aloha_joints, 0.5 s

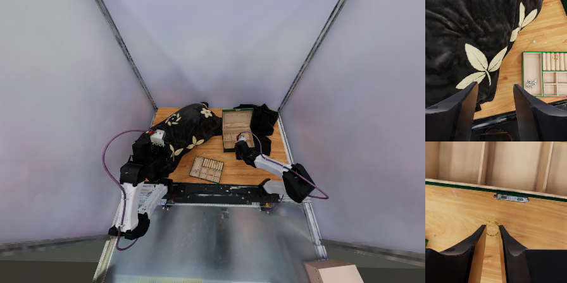R joints 36 71 32 -10 16 19, 257 -160 56, 66 15 -74, 21 -98 -2, 18. L joints -9 35 66 -65 4 2, 162 268 288, 80 -20 -56, -23 -97 1, 45. Camera -174 -5 949, 51 3 -86, 3 -100 -2
[-0.166, 0.603, 1.153, -1.137, 0.074, 0.029, 0.52, 0.635, 1.241, 0.554, -0.175, 0.273, 0.334, 0.21]

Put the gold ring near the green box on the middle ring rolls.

[-0.166, 0.603, 1.153, -1.137, 0.074, 0.029, 0.52, 1.090, 1.491, 0.852, -0.397, 0.540, 0.710, 0.05]
